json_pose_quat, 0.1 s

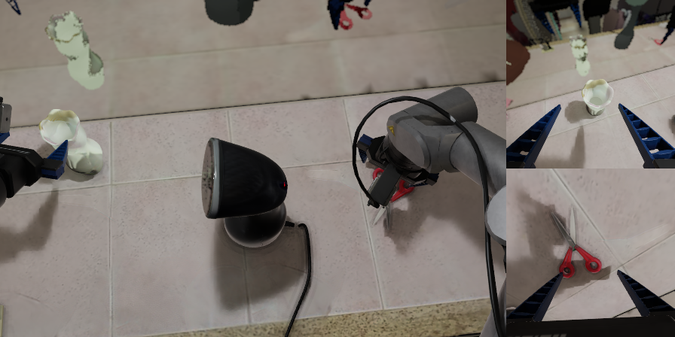R 475 -334 37, 6 -5 -100, 60 80 0, 101. L 530 320 219, 75 -20 -62, -27 -96 -1, 101. Camera 144 -16 983, 36 -4 -93, -11 -99 0
{"right": {"position": [0.475, -0.334, 0.037], "rotation": [0.038, 0.314, 0.948, -0.013], "gripper": 0.101}, "left": {"position": [0.530, 0.320, 0.219], "rotation": [0.054, 0.893, -0.124, 0.430], "gripper": 0.101}}

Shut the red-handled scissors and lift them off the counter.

{"right": {"position": [0.473, -0.336, 0.038], "rotation": [0.039, 0.302, 0.953, -0.012]}}
